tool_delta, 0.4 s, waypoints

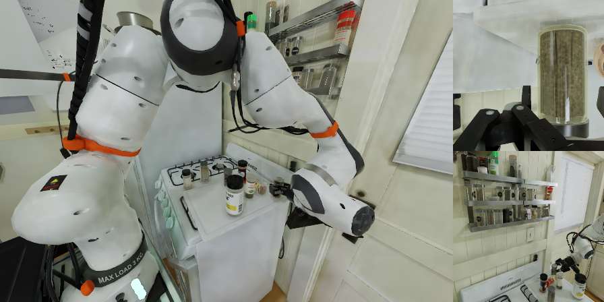R 236 373 543, -17 37 92, -98 0 -18, 61. Camera 500, 0 36 93, 100 -1 0

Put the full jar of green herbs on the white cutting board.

R499499499500501500500
